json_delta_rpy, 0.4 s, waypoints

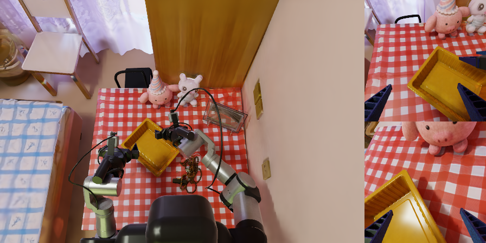R 552 45 94, 57 47 -67, 31 -88 -35, 103. L 436 224 227, 78 -10 -61, -12 -99 2, 103. Camera 79 -30 1334, 38 -1 -93, -4 -100 -1

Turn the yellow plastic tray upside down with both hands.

{"right": {"rotation": {"roll": -0.1, "pitch": 0.0, "yaw": 0.0}}, "left": {"position": {"x": 4.1, "y": -26.5, "z": -53.2}, "rotation": {"roll": -13.9, "pitch": 12.0, "yaw": 16.8}}}
